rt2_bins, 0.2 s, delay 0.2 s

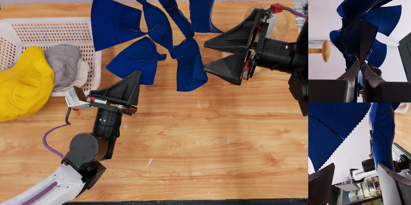R 385 -117 353, 36 91 -19, -22 -11 -97, 71. L 372 43 283, 95 -25 18, -12 26 96, 5. Camera 149 1 823, 28 0 -96, -2 -100 0

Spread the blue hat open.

0 128 128 129 128 128 128 42 128 128 128 127 128 128 255
